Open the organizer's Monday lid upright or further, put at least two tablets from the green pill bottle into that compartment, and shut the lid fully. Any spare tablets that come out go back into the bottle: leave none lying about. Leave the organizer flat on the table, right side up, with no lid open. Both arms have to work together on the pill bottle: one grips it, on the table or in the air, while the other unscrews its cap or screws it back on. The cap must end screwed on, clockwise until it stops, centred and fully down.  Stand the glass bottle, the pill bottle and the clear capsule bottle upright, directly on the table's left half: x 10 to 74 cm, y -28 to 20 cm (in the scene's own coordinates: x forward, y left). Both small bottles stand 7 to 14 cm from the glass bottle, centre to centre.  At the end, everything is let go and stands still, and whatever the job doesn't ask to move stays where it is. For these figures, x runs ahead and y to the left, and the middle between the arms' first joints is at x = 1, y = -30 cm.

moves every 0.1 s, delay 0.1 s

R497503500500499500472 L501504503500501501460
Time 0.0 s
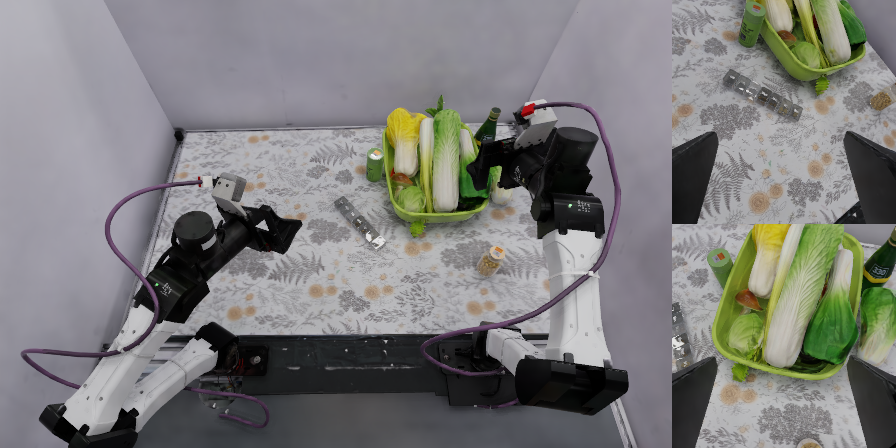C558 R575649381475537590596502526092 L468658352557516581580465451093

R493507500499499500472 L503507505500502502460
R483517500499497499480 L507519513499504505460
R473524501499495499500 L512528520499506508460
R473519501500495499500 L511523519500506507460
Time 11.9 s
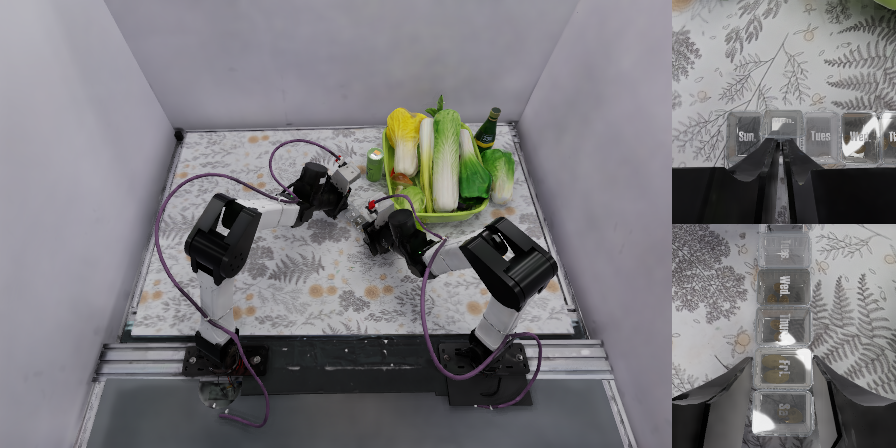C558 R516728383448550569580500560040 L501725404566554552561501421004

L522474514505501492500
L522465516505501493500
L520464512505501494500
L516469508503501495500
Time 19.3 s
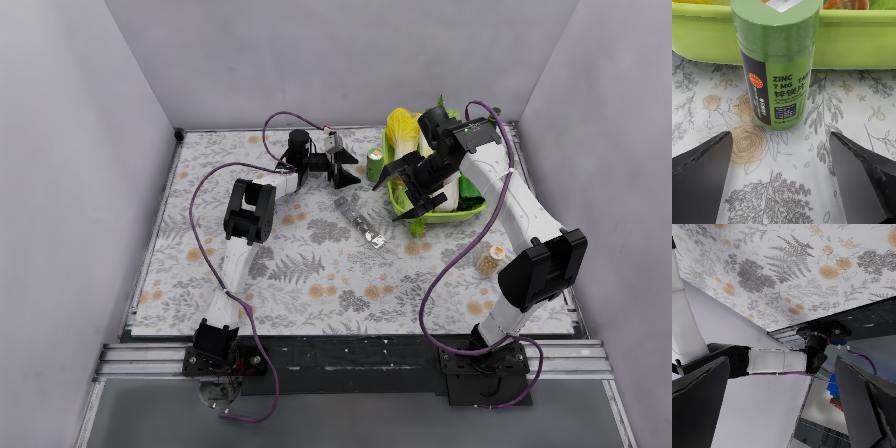C558 R523672368453587511551537422075 L510724434599508508508499400072

R493478522515501507500 L500498500
R493481517513500506500 L500498500
R494484514511500505500 L500498500
R495488510509500504500
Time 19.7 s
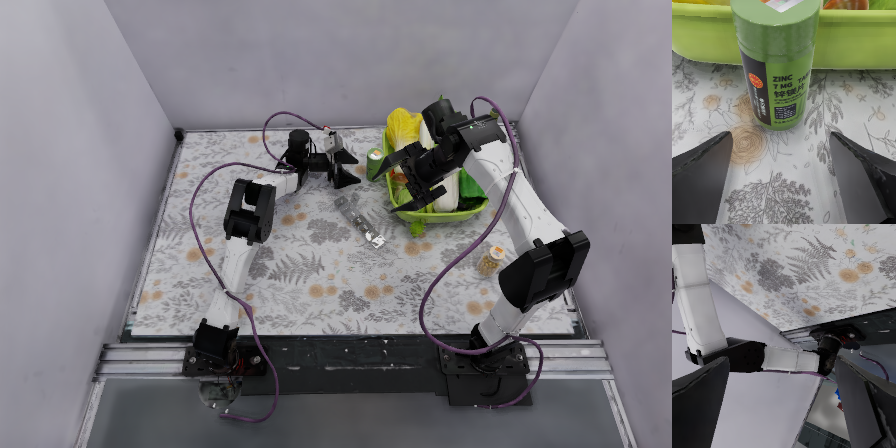C558 R522669372449584518548545425075 L510724434599508508508499400072

R497493508506500502500
R498498505503500501500
R499502503
R500503501
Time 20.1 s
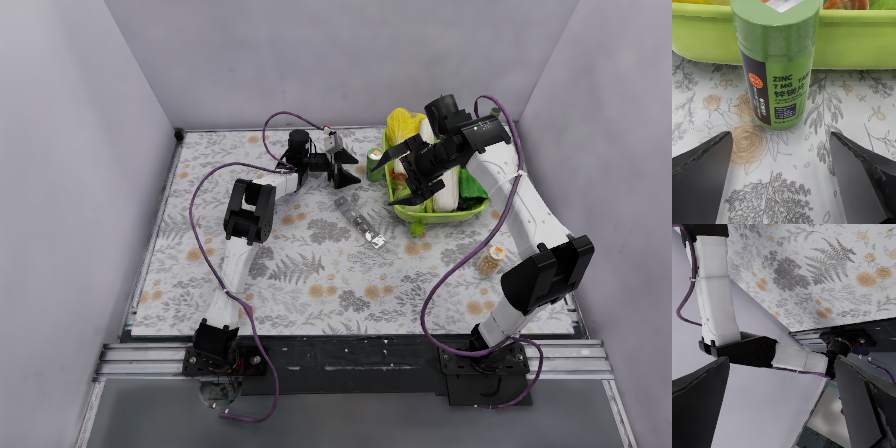C558 R521666374446581524546552428075 L510724434599508508508499400072

R500504500
R501504499
R501504499
R501504499
R501504499
R501504499
R501504499
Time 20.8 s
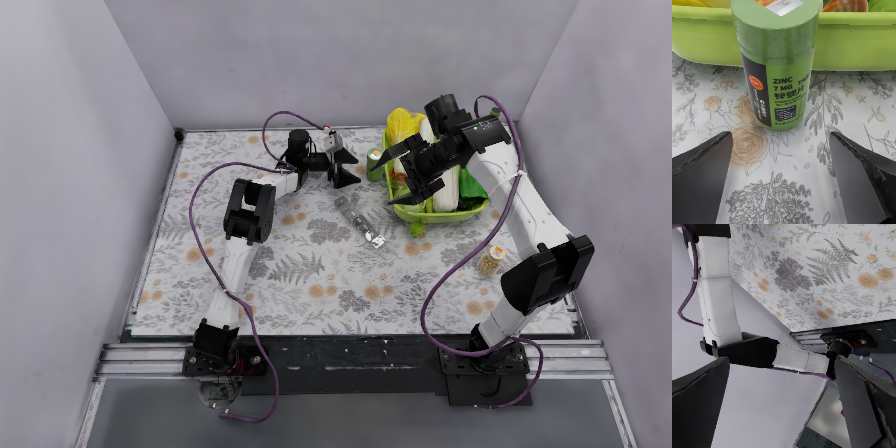C558 R521665375446581525546552428075 L510723434599508508508500400072

R501504499
R501504499
R500503499 L504501501
R500503499 L508501501
R500503500 L517502503
R500503500 L523503505
R500503500 L527504506500499501500
L527514504
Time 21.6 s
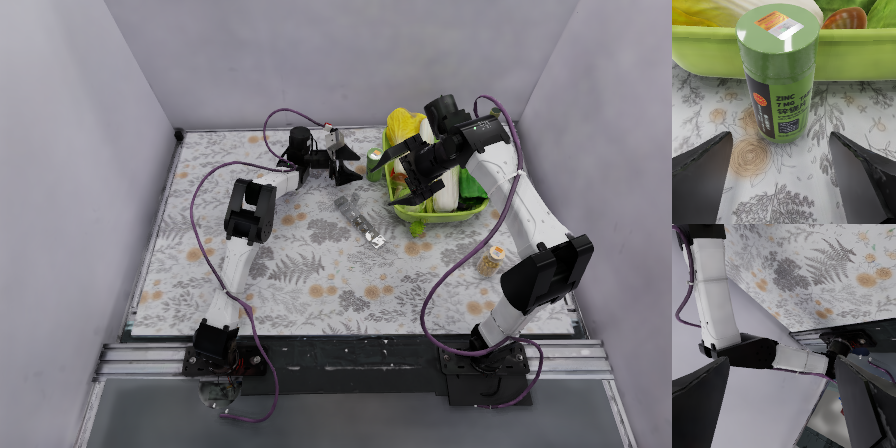C558 R521666375447581524546551428075 L513719435600506508507503400072

L522529502494498503500
L516538503492497504500
L513541504492497504500
L512539504492497504500
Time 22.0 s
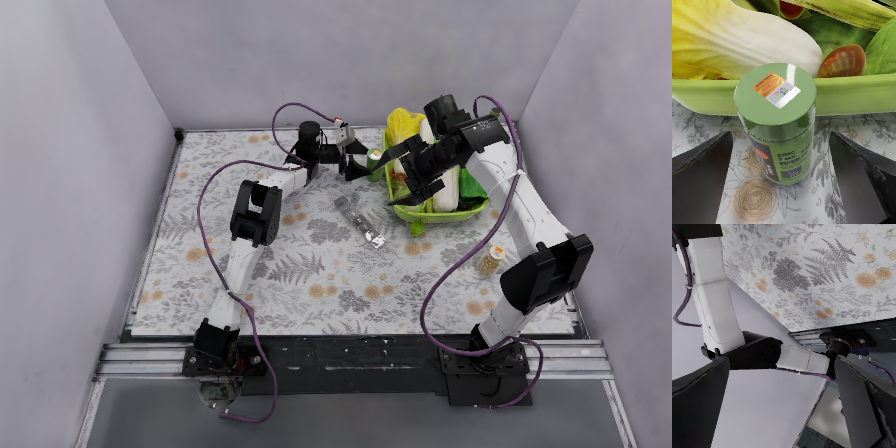C558 R521666375447581523546551428075 L519715436600506507506506400072

L510534503494497503500
L511533502494498503500
L512533502494498503500
L511533502494498503500
